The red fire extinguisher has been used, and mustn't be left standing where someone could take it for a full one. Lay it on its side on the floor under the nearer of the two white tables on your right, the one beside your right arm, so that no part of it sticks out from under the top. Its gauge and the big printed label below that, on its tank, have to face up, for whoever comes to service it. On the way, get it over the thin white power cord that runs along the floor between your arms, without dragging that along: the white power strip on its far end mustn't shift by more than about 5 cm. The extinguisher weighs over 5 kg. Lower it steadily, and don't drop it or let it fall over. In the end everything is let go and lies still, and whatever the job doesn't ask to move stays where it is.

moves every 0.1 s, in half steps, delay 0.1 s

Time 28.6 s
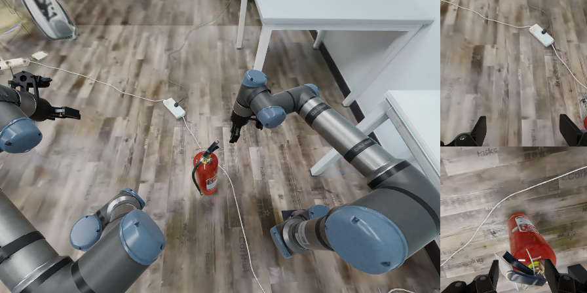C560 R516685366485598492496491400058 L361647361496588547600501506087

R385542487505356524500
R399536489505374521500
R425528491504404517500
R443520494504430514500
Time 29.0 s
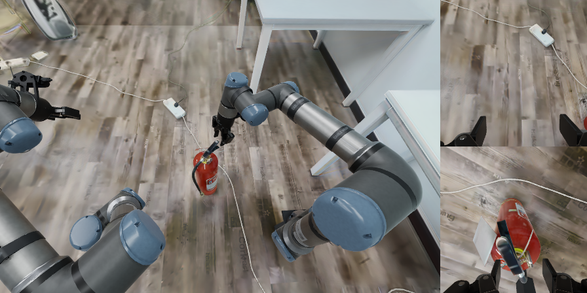C560 R502690364483597484556496417054 L361647361496588547600501506087

R463512496502456510500
R479508497500474506500
R487504499500486503500
R494502500501494501500
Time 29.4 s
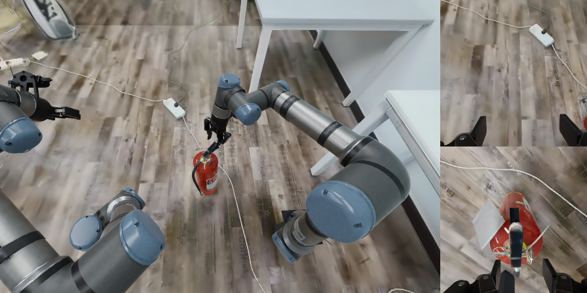C560 R497692364483597481573500432054 L361647361496588547600501506087

hold
hold
hold
hold
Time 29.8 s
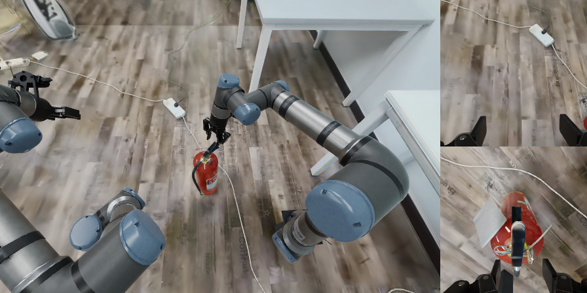C560 R496692364483597481575500434054 L361647361496588547600501506087

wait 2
R500510497
R497516494
R491538492499498499500
R487558488
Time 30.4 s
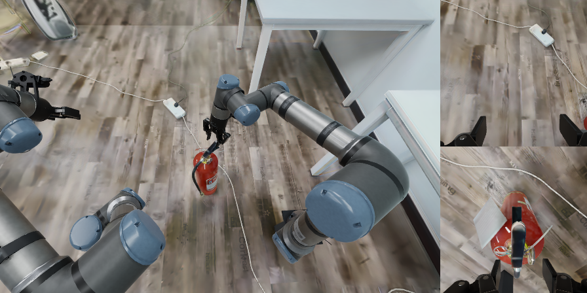C560 R496693363483597481575501434054 L361647361496588547600501506087

R484576485
R481588483
R482586484
R482580484
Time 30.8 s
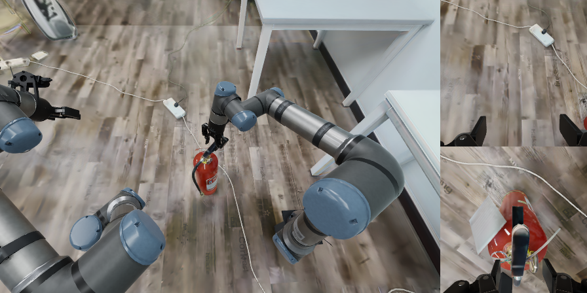C560 R494701362483597481576500435054 L361647361496588547600501506087

R487564488
R490548491
R493530493499500501460
R496518496499500501460
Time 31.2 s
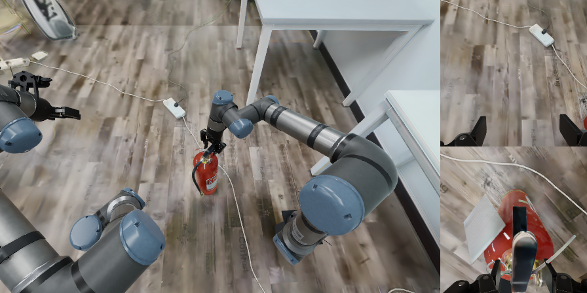C560 R492709360484597481576500435054 L361647361496588547600501506087

R497510497499500501460
R499506499
R499504499500500500460
R500502500500500500470
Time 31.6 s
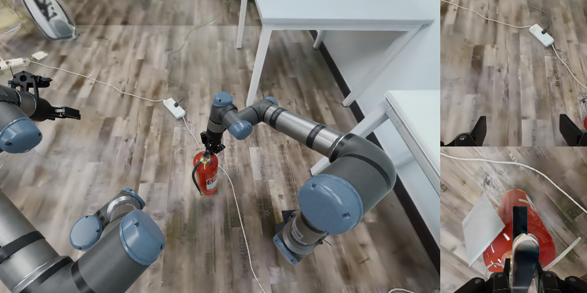C560 R492711360483597480576500435026 L361647361496588547600501506087

R501502499500500500479
R501502499500500500479
R501502499500500500479
hold
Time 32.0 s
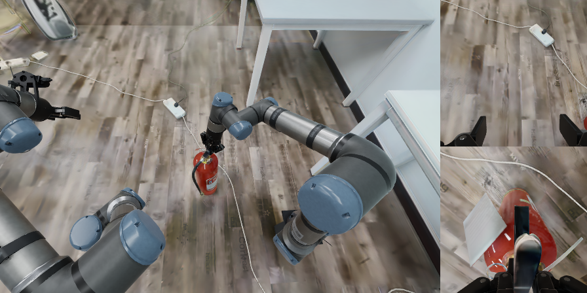C560 R492711360483597481576501435021 L361647361496588547600501506087

R511500494501506501490
R524498489503512503490
R535496486503520506490
R543494482505524507490
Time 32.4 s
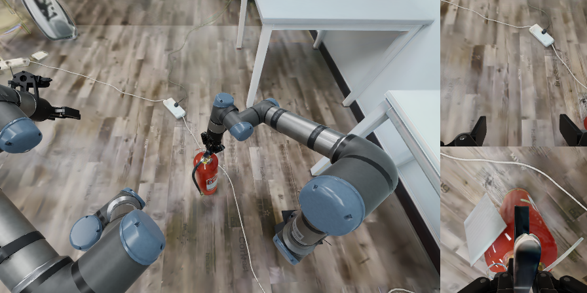C560 R492711360481597482575502433021 L361647361496588547600501506087

R542494484505524507490
R542494481505524507490
R541494478505526507490
R541494475506526505490
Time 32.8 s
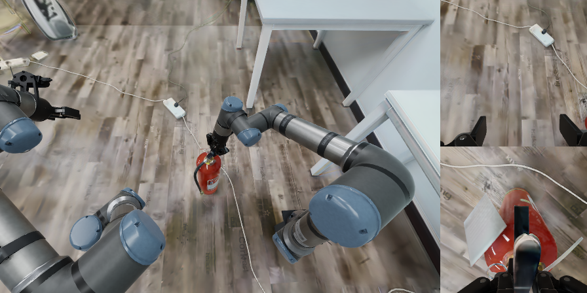C560 R497711358477596486568505426021 L361647361496588547600501506087

R541494475507528507490
R540496477507526507490
R538498475507526507490
R537500474506528508490
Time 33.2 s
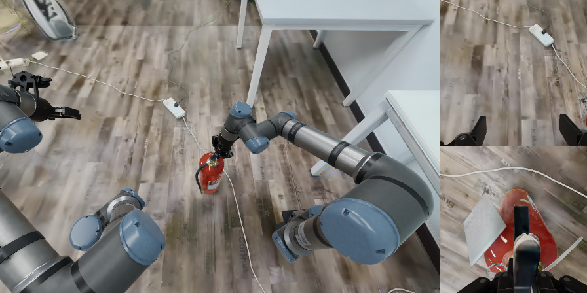C560 R502710355473596491559509420021 L361647361496588547600501506087

R537500471506528508490
R537500468506530508490
R531500474505524507490
R530500473506524505490
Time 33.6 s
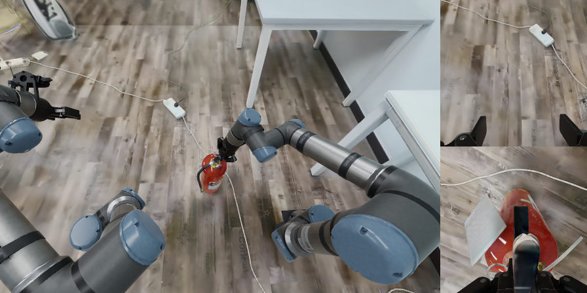C560 R506710352469595497549513414021 L361647361496588547600501506087

R530500470506526505490
R530500467506528505490
R531500466506530505490
R526500472504524504490
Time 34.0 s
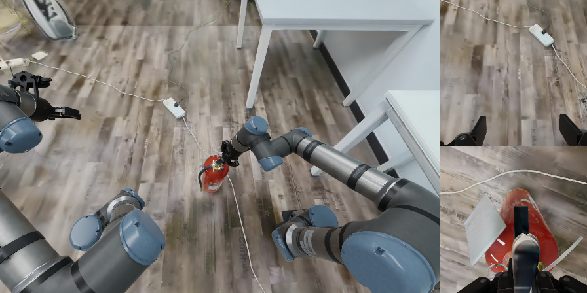C560 R509710348466594503539517409021 L361647361496588547600501506087

R524500471506526505490
R524502468506526505490
R524502465506530505490
R522502464506530505490
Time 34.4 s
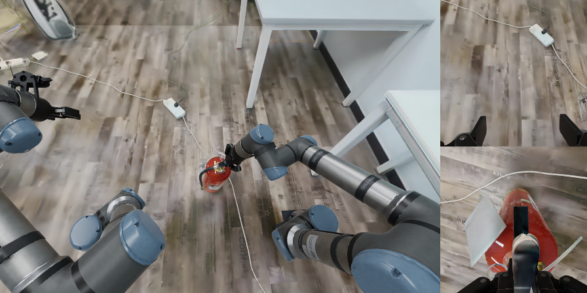C560 R512710345465593508530519406021 L361647361496588547600501506087

R521502459506534508490
R519504458506536508490
R518504457506538508490
R514504464506532505490
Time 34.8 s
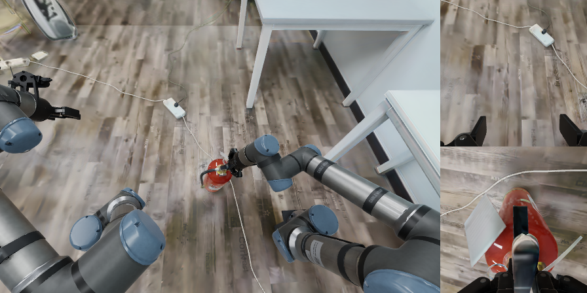C560 R515711340464592516515522404021 L361647361496588547600501506087

R512504463506536505490
R511504461506538505490
R509504460506540505490
R505504459506546505490
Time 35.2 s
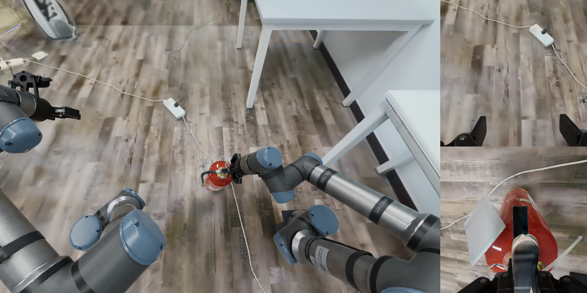C560 R516711335464590524500525403021 L361647361496588547600501506087

R502504456505552507490
R498504463505546507490
R497504465505550507490
R494504468503554508490
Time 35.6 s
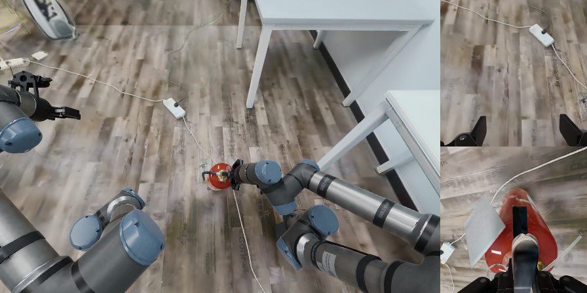C560 R516712330468589532480527406021 L361647361496588547600501506087

R497502473502560510490
R500504476501564511490
R508504483499566516490
R513504485499568518490
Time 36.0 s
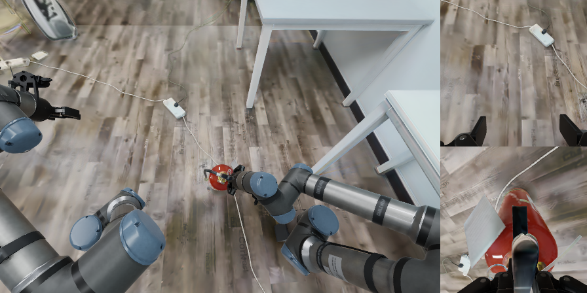C560 R516713327473588540457526413021 L361647361496588547600501506087

R519502488498568520490
R525504487498576523490
R531504487499594528490
R532504489499598531490
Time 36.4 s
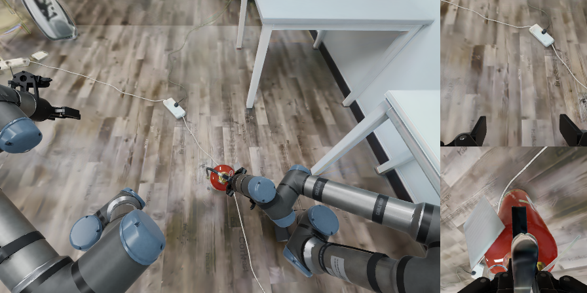C560 R517713326475587542447524419021 L361647361496588547600501506087

R531504490499590528490
R528504493500580527490
R527504494500574524490
R525504496498570523490
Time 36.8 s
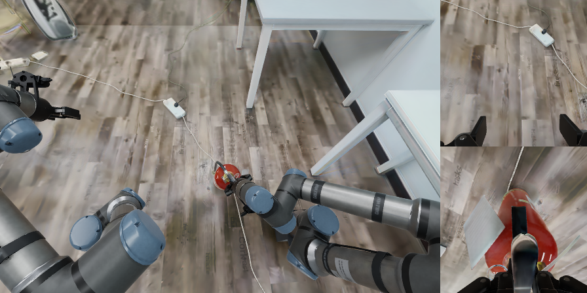C560 R521713324484585550415514450021 L361647361496588547600501506087

R524504497500568521490
R523502499498566520490
R523500499498566520490
R526500502497578524490
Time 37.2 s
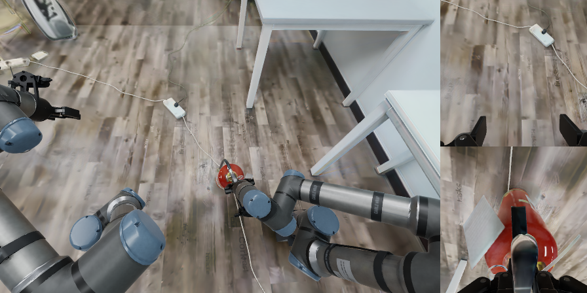C560 R523714324489584553405508469021 L361647361496588547600501506087

R527498503498582526490
R524498506500578524490
R523498507498574523490
R523498507500570521490
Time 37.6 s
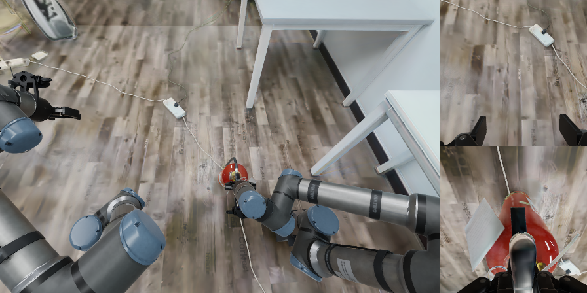C560 R526714324499584554400496503021 L361647361496588547600501506087

R522498509500568521490
R522496509500568521490
R523496510498568520490
R525496512498568520490
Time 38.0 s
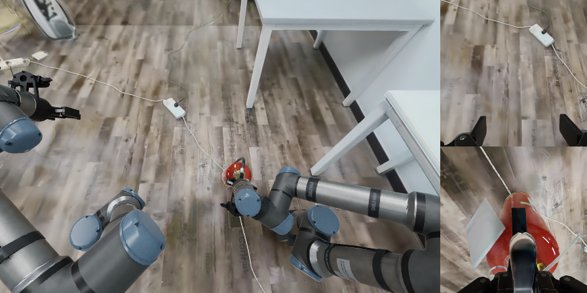C560 R529714325506585553406487532021 L361647361496588547600501506087

R526494513498568520490
R525494514497566521490
R525494514498566523490
R523494516498566523490
